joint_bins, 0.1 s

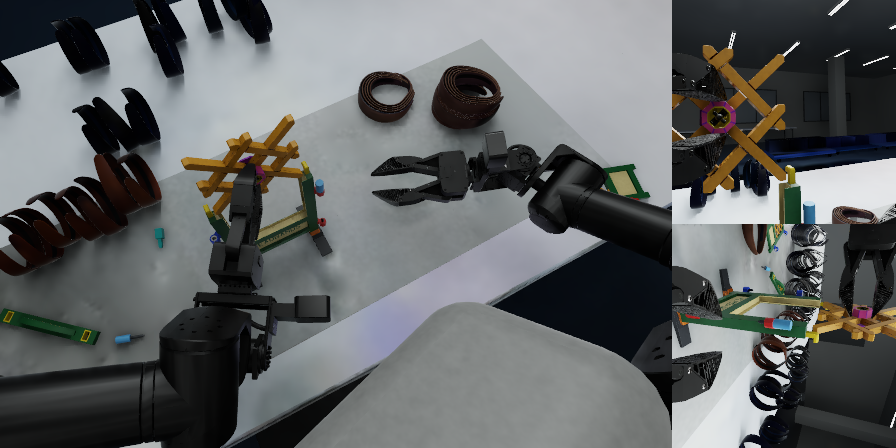R joints -17 -62 47 -81 -49 -33 44, 456 -211 189, 43 89 -18, 90 -41 14, 32. L joints -95 38 -122 -141 33 68 60, 480 3 348, 87 -50 1, 2 2 -100, 32. Camera 165 21 872, 34 -17 -93, -44 -90 0

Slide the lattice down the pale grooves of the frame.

128 128 128 128 128 128 128 89 128 128 128 128 128 128 128 0
